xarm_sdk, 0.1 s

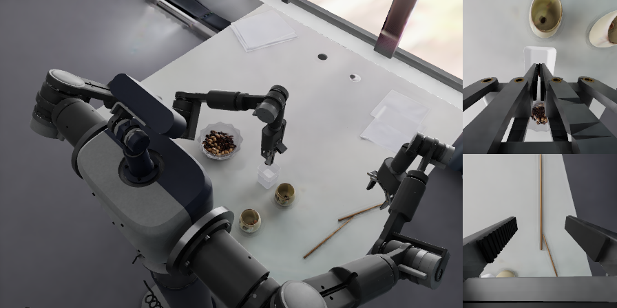R 629 -340 88, 0 1 -100, -41 -91 -1, 74. L 460 10 140, 0 -1 -100, -100 -2 0, 4. Camera -158 -403 1240, 41 40 -82, 70 -71 0
right.set_servo_cartesian([628.5, -339.5, 88.1, -179.4, 0.0, -24.4])
right.set_gripper_position(837)
left.set_servo_cartesian([459.9, 10.0, 139.7, -180.0, -0.6, -89.0])
left.set_gripper_position(42)

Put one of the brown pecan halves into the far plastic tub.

right.set_servo_cartesian([628.6, -339.5, 88.2, -179.4, 0.0, -24.3])
right.set_gripper_position(850)
left.set_servo_cartesian([459.3, 6.3, 140.7, -180.0, -0.4, -90.2])
left.set_gripper_position(9)
